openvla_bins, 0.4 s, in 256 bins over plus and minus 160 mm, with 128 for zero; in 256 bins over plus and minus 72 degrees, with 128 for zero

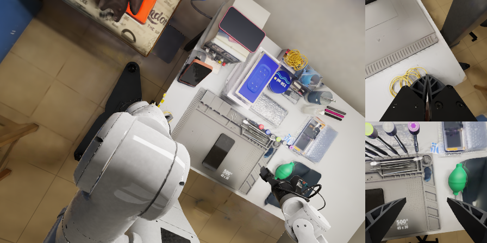R 355 219 843, 0 -35 94, 77 59 23, 89. L -102 27 823, 1 9 100, -86 52 -4, 2. Camera 818, 17 20 -96

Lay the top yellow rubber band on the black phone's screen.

141 133 126 128 124 131 255 129 129 125 128 128 128 0
